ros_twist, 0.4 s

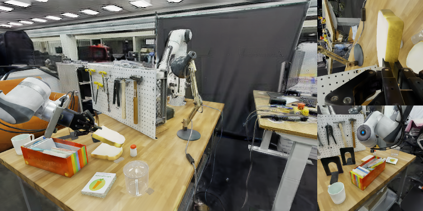R 573 90 161, 53 -70 -48, -32 36 -88, 10. Camera 141 -463 486, 83 46 -30, 49 -87 1

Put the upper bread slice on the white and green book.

twist: {linear: {x: -0.098, y: -0.059, z: 0.012}, angular: {x: 0.00, y: -0.01, z: 0.44}}
gripper: {position: 0.000}
